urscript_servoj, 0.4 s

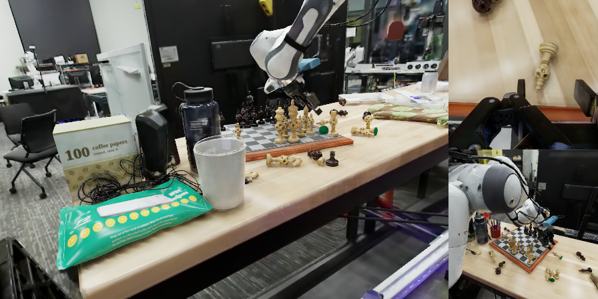R joints -1 25 -5 -103 -42 114 -57, 595 -201 62, -17 -62 -76, -96 27 0, 56. Camera -70 576 275, 82 -47 -33, -52 -85 -8
servoj([-0.0107, 0.4407, -0.0951, -1.8059, -0.7265, 1.9964, -1.0012])
rq_move(92)

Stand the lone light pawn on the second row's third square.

servoj([-0.0166, 0.4453, -0.0999, -1.8102, -0.7246, 2.0101, -1.0078])
rq_move(134)
